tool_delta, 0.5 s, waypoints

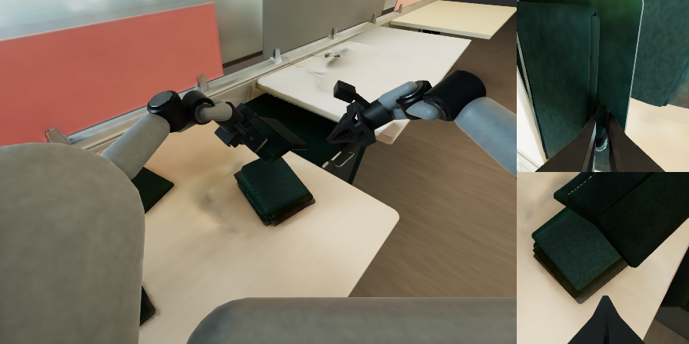R 175 350 468, -69 71 16, 23 0 97, 0. L -25 382 509, 45 84 30, -69 54 -48, 9. Base. Camera 546, -2 70 71, 100 2 0

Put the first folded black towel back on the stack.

R499500501500500500500 L556474523501506509491 B500500500
